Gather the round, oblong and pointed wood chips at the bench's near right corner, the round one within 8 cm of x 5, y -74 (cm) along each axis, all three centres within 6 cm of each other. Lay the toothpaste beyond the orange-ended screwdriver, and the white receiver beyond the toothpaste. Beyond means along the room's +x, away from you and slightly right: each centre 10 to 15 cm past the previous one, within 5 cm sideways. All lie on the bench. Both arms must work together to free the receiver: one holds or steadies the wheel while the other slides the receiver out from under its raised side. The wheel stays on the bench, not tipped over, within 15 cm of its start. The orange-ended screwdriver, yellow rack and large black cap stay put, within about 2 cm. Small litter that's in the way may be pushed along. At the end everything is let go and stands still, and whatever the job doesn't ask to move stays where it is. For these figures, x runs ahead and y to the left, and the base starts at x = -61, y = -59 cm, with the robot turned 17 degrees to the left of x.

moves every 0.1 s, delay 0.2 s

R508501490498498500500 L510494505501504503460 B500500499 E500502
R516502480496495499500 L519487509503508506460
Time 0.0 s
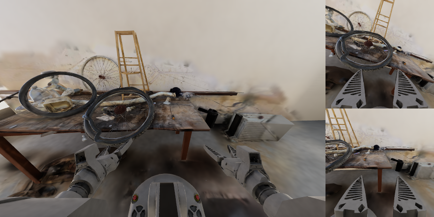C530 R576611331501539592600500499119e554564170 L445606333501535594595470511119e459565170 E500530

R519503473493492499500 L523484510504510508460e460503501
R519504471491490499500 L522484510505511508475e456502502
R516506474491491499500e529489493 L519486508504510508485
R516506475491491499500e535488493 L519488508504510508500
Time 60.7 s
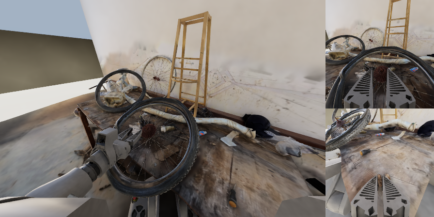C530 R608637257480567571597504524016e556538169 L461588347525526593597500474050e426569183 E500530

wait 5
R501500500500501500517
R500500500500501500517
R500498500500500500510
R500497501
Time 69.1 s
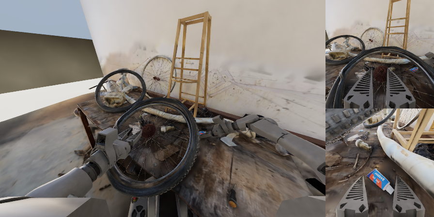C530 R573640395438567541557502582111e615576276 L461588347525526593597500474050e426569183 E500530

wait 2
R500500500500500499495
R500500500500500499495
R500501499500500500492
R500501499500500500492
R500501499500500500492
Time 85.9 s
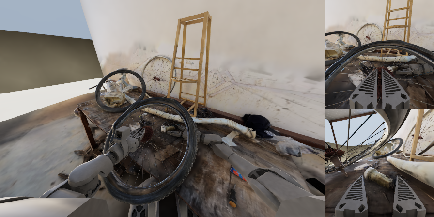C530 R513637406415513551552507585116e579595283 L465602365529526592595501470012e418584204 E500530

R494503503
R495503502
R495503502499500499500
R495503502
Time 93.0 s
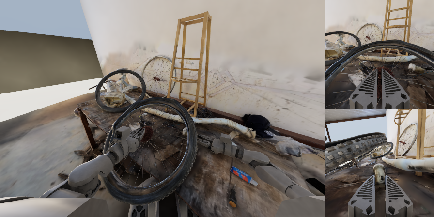C530 R558631377421511560561508579037e605591249 L465602365529526592595501470012e418584204 E500530

R516496484500504499490
R515496484500504500490
R523492483500506500490
R527493479499507499490
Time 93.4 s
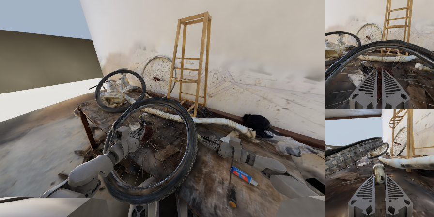C530 R567629371426513566567508574037e609587238 L465602365529526592595501470012e418584204 E500530

R515496484499504500490
R514497484499504500490
R523492483500506500490
R526493478500507500490
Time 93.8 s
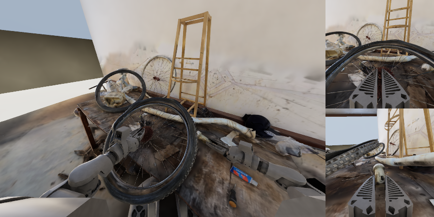C530 R578628364432515572574508567037e612582227 L465602365529526592595501470012e418584204 E500530

R515496485500505500490
R516496485499505500490
R523493483500506499490
R526495479500507500490
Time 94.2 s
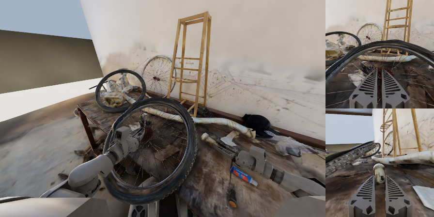C530 R587627357438516577579508561037e613578219 L465602365529526592595501470012e418584204 E500530

R516496486500505500490
R517495487500505500490
R523493484500506500490
R527495480500507500490
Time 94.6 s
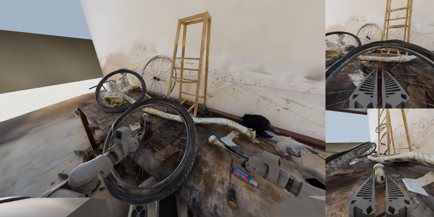C530 R596627350445518582583507555037e612574212 L465602365529526592595501470012e418584204 E500530

R516496487500504500490
R517496488500504500490
R525495484500505500490
R529497480500506500490
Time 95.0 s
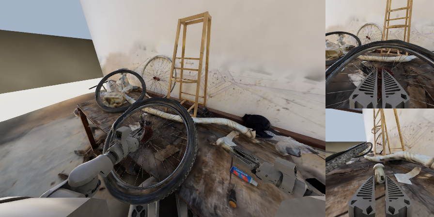C530 R606627344451519585587507548037e610570206 L465602365529526592595501470012e418584204 E500530

R518497488500504500490
R518498488501503500490
R524498484501504499490
R530499482501505499490
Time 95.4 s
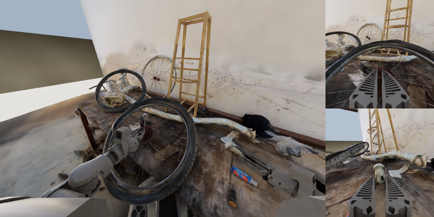C530 R615627337457521588590508543037e609569202 L465602365529526592595501470012e418584204 E500530

R519498489
R517501492
R518502493
R518502495
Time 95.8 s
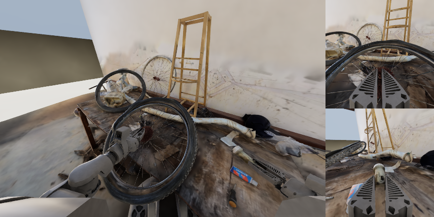C530 R624630330461522589592507539037e607569200 L465602365529526592595501470012e418584204 E500530

R514500497
R510498499
R506500502
R504501503
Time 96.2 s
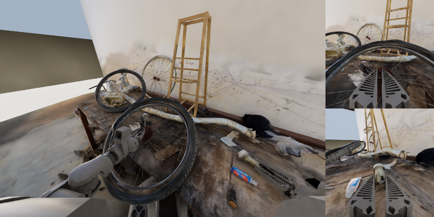C530 R631633325461522589592507538037e607572204 L465602365529526592595501470012e418584204 E500530

R503500504
R502499505
R501499505
R501499504
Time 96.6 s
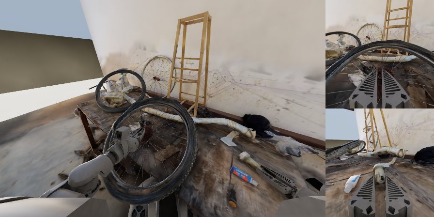C530 R633635324461522590592507538037e607575206 L465602365529526592595501470012e418584204 E500530

R501499504e503499503
R502500504e504498502
R502500504
R501499504
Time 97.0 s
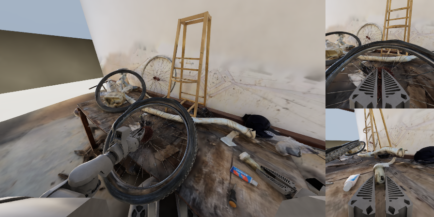C530 R633636324461521590592507538037e607576207 L465602365529526592595501470012e418584204 E500530

R501499504
R500498503
R500499503
R500499503
